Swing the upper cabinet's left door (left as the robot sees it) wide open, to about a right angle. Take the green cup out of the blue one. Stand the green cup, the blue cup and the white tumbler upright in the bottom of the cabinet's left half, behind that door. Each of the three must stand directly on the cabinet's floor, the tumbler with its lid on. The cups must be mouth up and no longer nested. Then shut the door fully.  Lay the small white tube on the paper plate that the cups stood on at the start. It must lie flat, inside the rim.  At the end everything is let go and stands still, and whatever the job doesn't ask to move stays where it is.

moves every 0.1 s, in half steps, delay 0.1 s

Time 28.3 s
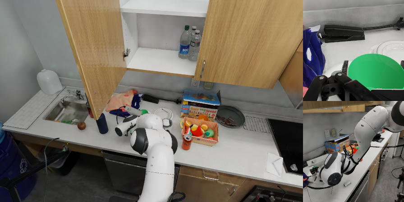C542 R486757502545531584588500452082e503666364

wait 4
R501474498
R501446498
R501402496
R503366491
R510350463
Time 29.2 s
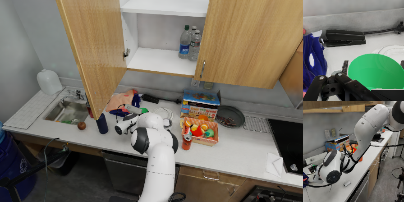C542 R485748504545529584588501452082e504661363

R514348435
R523364398
R532382369494502500490
R531424383494502500490
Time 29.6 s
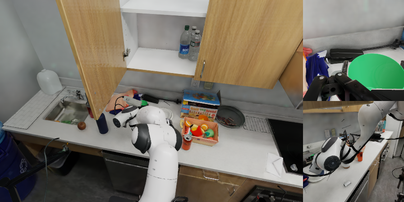C542 R485729500545529585588501453082e506649357

R537428373496504500490
R539426367
R538406363497504501490
R533420389
